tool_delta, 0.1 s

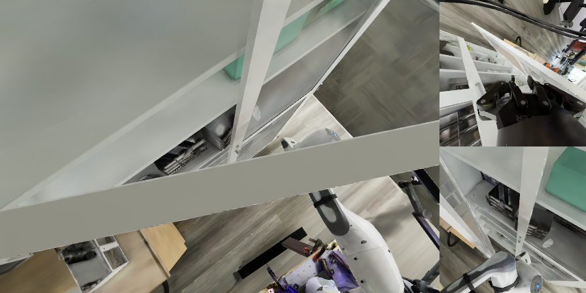R 178 1010 115, -57 75 -33, -31 -57 -76, 39. Camera 1124, 0 97 24, 100 0 0

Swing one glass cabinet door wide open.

R465516523486499491501
